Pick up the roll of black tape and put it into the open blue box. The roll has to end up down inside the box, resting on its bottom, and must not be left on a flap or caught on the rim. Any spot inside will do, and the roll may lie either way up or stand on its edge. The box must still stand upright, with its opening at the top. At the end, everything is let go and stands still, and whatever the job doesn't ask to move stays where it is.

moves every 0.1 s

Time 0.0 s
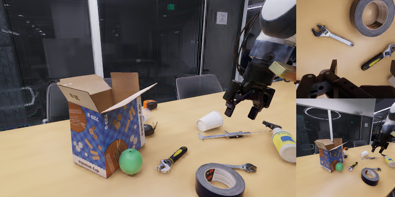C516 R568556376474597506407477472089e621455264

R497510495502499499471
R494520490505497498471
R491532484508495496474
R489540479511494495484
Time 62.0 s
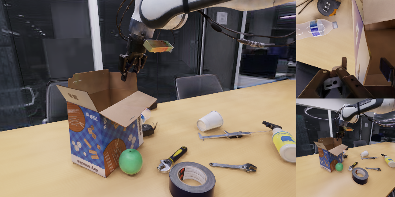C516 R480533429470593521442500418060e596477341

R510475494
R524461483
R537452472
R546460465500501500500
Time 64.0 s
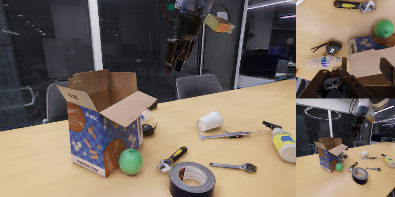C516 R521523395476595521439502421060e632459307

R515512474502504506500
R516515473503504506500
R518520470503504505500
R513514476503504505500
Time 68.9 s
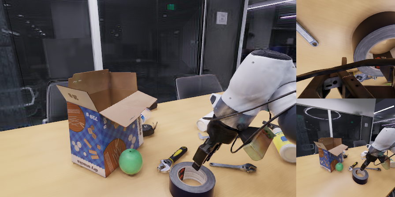C516 R539589368473593525430499429060e625456302

R499515503
R500514504
R500513504
R500512504
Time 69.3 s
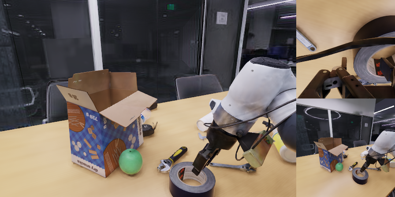C516 R539593367473593525430499428060e618455304

R499511504
R499509504
R499507504
R500504504
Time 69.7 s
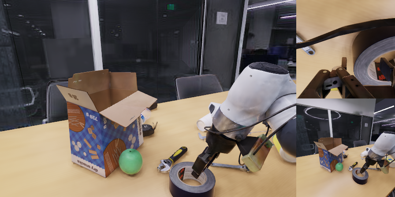C516 R539595367473593525430499429060e612455304

R500502505
R500500505
R499500504
R499499504
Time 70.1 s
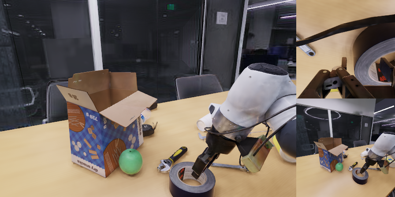C516 R539595368473593525429499429060e611455304

R499499504
R500499504
R500500503
hold
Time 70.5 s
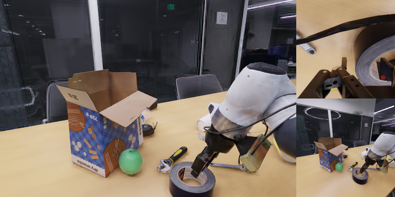C516 R538595368473593526430499429060e610455304

hold
hold
hold
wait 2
R500500500500500500460
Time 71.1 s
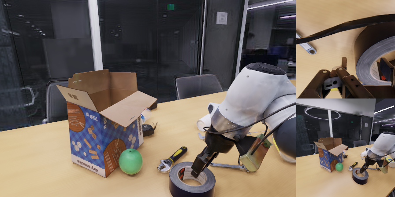C516 R538595369474593526430500429058e610455304

R500500500500500500460
R500500500500500500460
R500500500500500500460
R500500500500500500464
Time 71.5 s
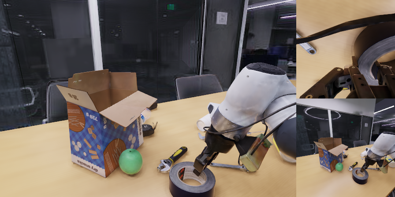C516 R538595369474593526430500429028e610455304

R500500500500501500473
R500500500500500500473
R500500500500500500473
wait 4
R500491500
R500481500
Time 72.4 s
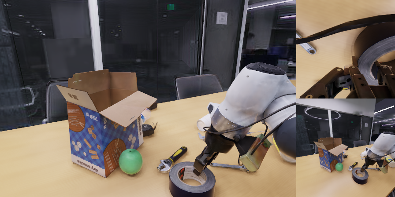C516 R538595368474593526430500428028e612455304

R500459500
R500437500
R497417502500504503490
R497427503501503505490
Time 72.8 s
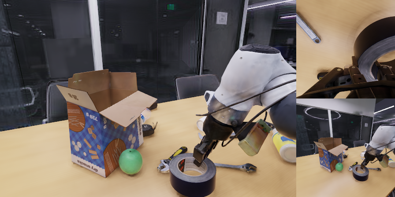C516 R538584369478594526430503429027e630457302

R499424502500504504490e591536485
R501424500500505502490e572533487
R499418501499506499490
R495412503500507499490
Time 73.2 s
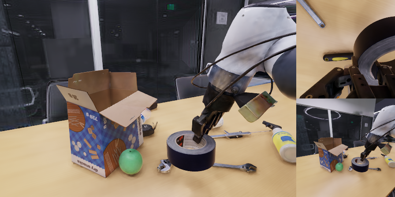C516 R537564369479594526426502433027e648464298

R494411506500507498490
R490413509500508497490
R486415511499509495490
R479419515499510494490
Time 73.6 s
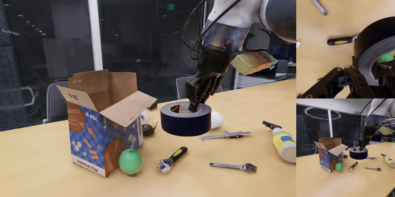C516 R532541370483595526422503437027e649465298

R474422519499511494490e459481514
R465429525499513493490e441475514
R459434529499514492490
R457447531499514492490
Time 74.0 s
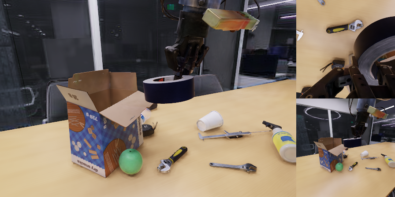C516 R521523373488596525418505443027e636460301

R459457533499513492490
R462465534500513492490
R477472528500510493490
R478475529500509494490
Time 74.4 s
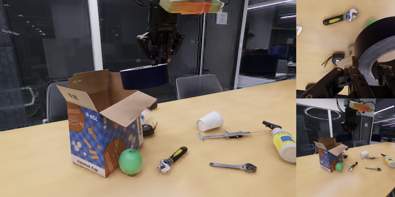C516 R507517379495597525414508450027e615454301

R477477529499508494490
R473477532499508495490
R482478528500507495490
R479480529501507494490
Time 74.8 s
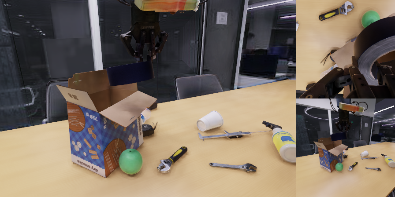C516 R497516384498597523411509455027e596454298

R476482528500507494490
R472483531499507494490
R482483529500506494490
R480486532501506494490
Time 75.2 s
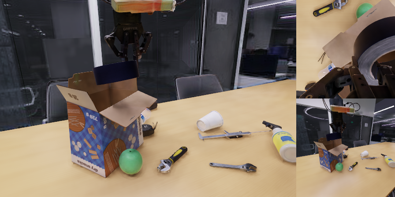C516 R487517389502598522409511459027e576459295

R480487531500506494490
R480485530500506495490e441538517
R482484528500505496490e449538523
R491482522500503496490
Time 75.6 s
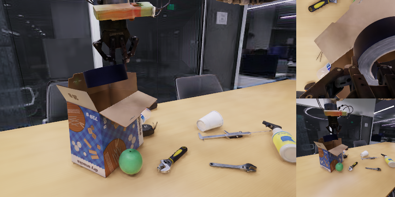C516 R478520395505598521408513463027e561468298

R495480519500503497490
R499477517500503498490
R501475516500503499490
R502475515500503499490
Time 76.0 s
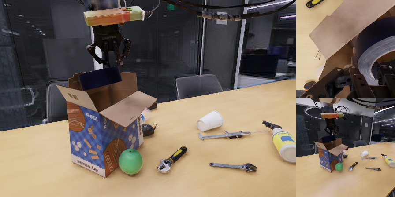C516 R473521398508597521408516464027e553475301

R503475513499503499490
R504475512499503500490
R505475512500503500490
R505474512500503500490
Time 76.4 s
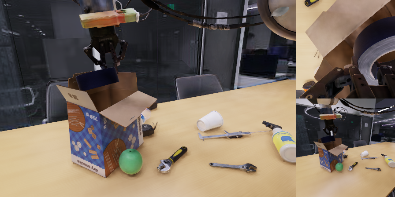C516 R471522400509597521408516464027e550480306

R507473510500503500490
R509472508500503500490
R511471507500504501490
R513471505500504501490
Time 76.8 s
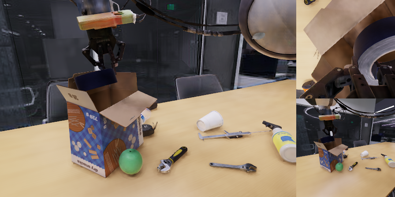C516 R469523401510597520408517464027e548483309

R514470504500504501490
R514470504500504502490
R513473503500503502490
R509480500500503502490
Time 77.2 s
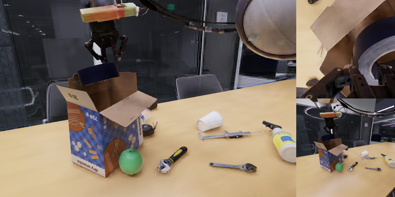C516 R472518403510597521408517466027e549483311

R505489497
R501496496
R499502496
R499504498
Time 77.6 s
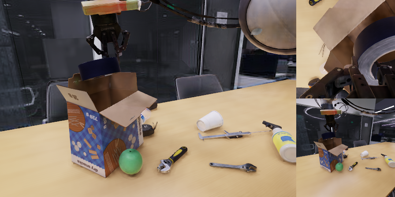C516 R472515403509597520407516467027e550482311

R500504498
R501503500
R501503500
R501502501
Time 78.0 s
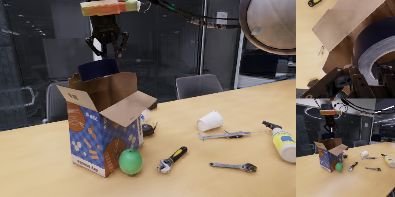C516 R472516402509598520407516467027e550482311

R501500502
R501499502
R501498502
R501498502
R501498502
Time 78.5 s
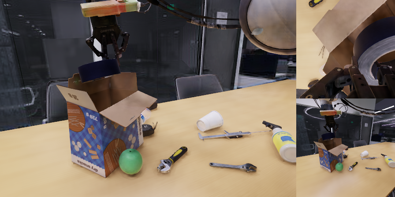C516 R473516402510598520407516467027e550482311

R500499502
hold
hold
hold
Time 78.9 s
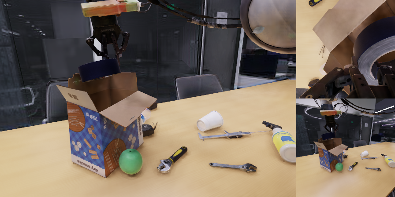C516 R473516402510597520407516467027e550482310

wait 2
R499508500499499499490
R499517500498499499490
R497530501496499499490
R495541502495499498490
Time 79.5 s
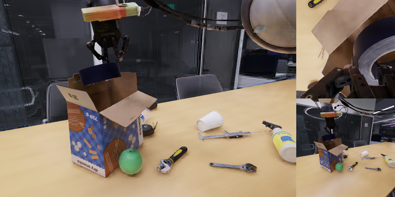C516 R473520402511598519407516468027e550482310

R493548503494499498490
R491551505493498499490
R489552506493498499490
R488552508493498500490
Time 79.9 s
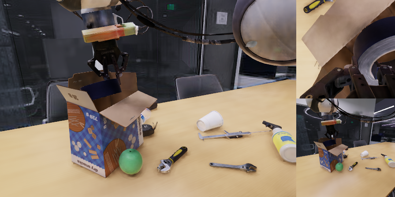C516 R472534402514598513407517467027e547486311

R488551509493498500490
R488550509492497500490
R488549509492497500490
R488548509492497500490
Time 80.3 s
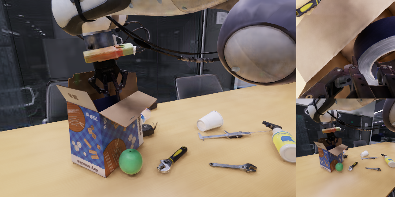C516 R470549403515599507407517467027e545492315

R488548508492497501490
R489549507492497501490
R490549505492497501490e493541524
R491549504491496501490e494540523
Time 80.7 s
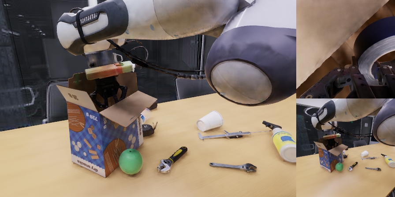C516 R469563404515599500407514466027e543499320

R493535504494496501490
R496533502494496500490
R497529500494497501490
R497527500494497502490
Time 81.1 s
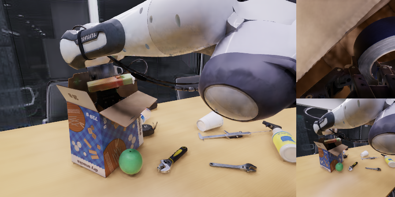C516 R468573404516599495408513464027e542505322

R497520501495497502490
R497519501495497502490
R497518500495497503490
R496518499495497503490
